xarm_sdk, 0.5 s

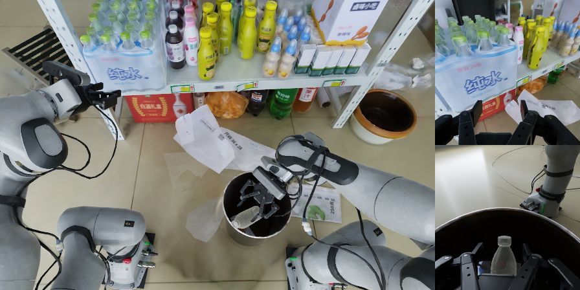R 116 -80 232, -59 57 -57, 70 72 0, 67. L 361 382 540, 80 -32 -50, -37 -93 0, 66. Camera -173 11 1138, 52 3 -85, 9 -100 2
right.set_servo_cartesian([115.9, -79.9, 231.8, -179.9, -55.0, 135.6])
right.set_gripper_position(639)
left.set_servo_cartesian([361.3, 382.4, 539.6, 179.5, -59.9, -21.3])
left.set_gripper_position(623)

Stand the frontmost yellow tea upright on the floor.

right.set_servo_cartesian([137.9, -93.7, 301.2, -178.7, -53.8, 133.4])
right.set_gripper_position(756)
left.set_servo_cartesian([371.7, 354.4, 545.2, 179.5, -59.9, -21.3])
left.set_gripper_position(629)
